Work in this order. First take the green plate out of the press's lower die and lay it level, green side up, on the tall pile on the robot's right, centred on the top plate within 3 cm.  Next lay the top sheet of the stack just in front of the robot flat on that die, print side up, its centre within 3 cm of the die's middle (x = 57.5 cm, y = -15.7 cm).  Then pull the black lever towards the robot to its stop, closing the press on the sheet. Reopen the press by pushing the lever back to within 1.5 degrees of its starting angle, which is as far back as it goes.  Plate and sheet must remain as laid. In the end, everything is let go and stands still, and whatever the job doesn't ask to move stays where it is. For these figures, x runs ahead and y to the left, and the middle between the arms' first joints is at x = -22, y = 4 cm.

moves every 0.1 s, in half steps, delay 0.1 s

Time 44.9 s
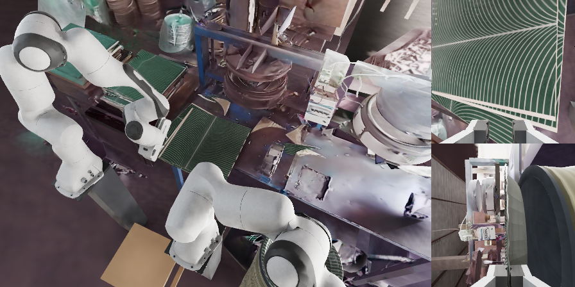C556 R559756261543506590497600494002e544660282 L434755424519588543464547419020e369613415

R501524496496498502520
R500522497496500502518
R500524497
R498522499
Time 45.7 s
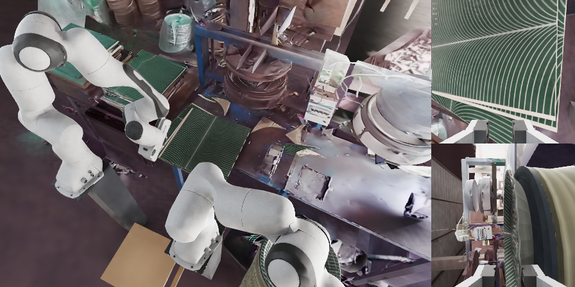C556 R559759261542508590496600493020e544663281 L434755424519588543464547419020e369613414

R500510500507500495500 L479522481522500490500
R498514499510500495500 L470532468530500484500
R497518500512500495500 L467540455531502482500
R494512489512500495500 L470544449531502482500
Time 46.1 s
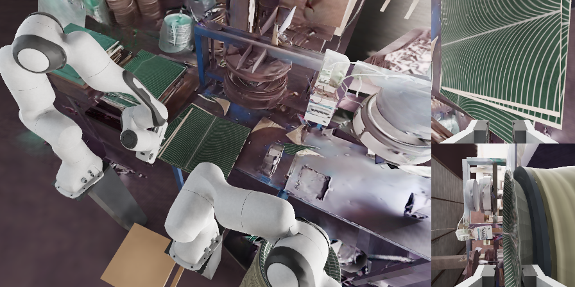C556 R559761261543505590498600495020e544665279 L430758423524580556466561428020e372614413

R489512479510498495500 L471546451531502482500
R484516470507498498500 L471548451529500483500
R481516464 L471552451529500483500
R470510449502496501515 L469554451529500483500
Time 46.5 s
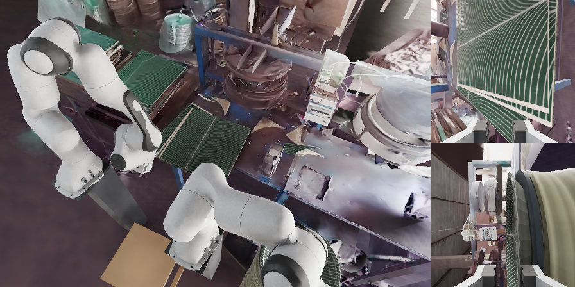C556 R558763258544502590500600498020e542668275 L425762418532564570472577442020e381619414

R465498437500496503515 L467558450527500484500
R471460451492496506512 L467560452525500487500
R480426469484494510500 L466560457523498489500
R488408489481494513500 L472556465519496493500
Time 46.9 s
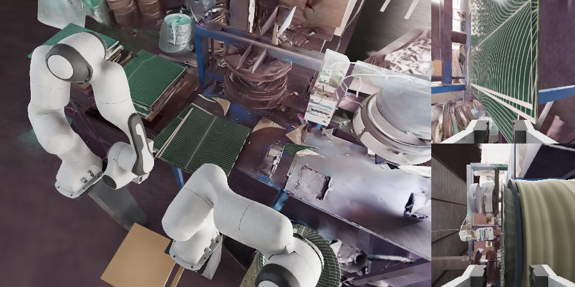C556 R554763249544506589499600494037e540668273 L421766412541548578479588456020e395628414

R499390507475494516505 L481546476513492498500
R504386522473498519505 L488538484506490502500
R503392530474500520500 L492528493502490504500
R499414531481502515500 L494522498499490504500
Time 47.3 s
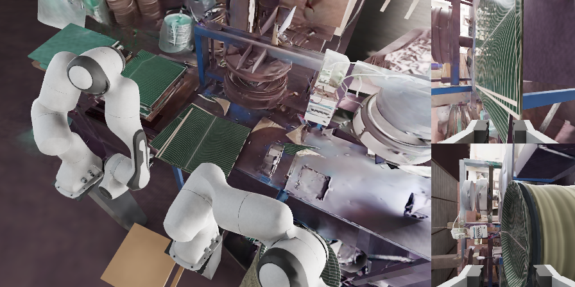C556 R555751247541520589494598481041e540658278 L419769409543543580481591462020e404636413

R495426533485502514500 L494518498499490504500
R490438529488504514500 L493516496499490504500
R489446528489504512500 L493516496499492504500
R490448526491504511500 L495512496499494504500
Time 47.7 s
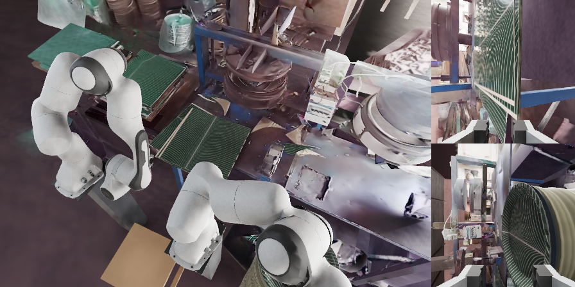C556 R555743248540529587490596473041e539648286 L419771409540543581482590461020e405638413

R490452526492502509500 L497508497
R490458526494502510500
R492462525494502510500
R492464525495502509500
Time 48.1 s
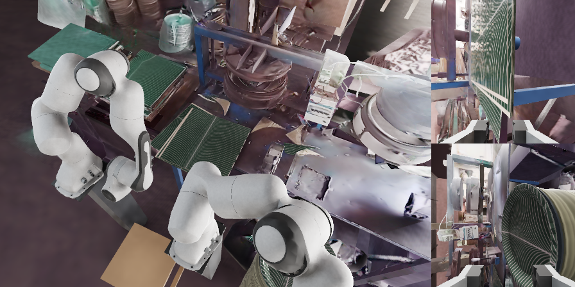C556 R555738248540534585488594468041e538643290 L418772409538544581481590460020e406639414

R490464523495502509500 L500496503
R490468523498502509500 L500496503
R490472523499502507500 L500496503e495490490
R489478522500502506500 L500496503e495490490
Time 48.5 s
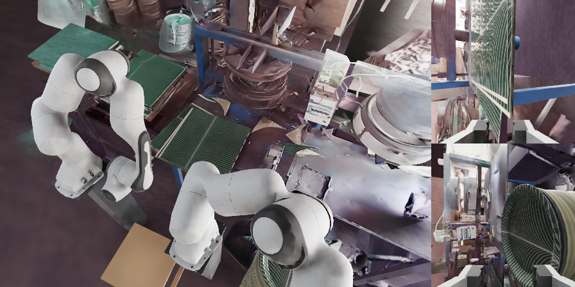C556 R556736249539537584487593466041e537640292 L418772409538544581481590460020e406640414

R489484522500502506500 L502496501
R489486522502502507500 L502496501
R489486522502502507500 L501496498
R493486517 L501496498
